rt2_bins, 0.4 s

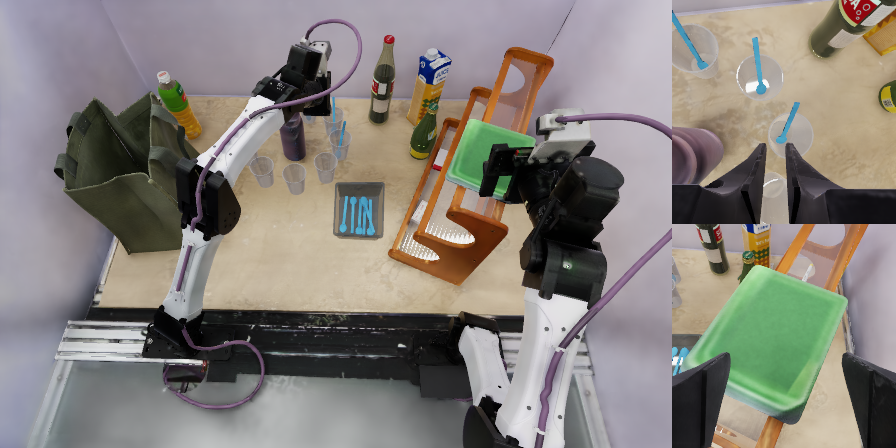R 254 -336 369, 97 -3 -24, 0 -100 9, 90. L 558 10 191, 73 -30 -62, -23 -95 20, 15. Camera -144 -34 890, 46 1 -89, 2 -100 0

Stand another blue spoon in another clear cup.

0 128 128 128 128 128 128 0 100 112 110 135 150 127 214
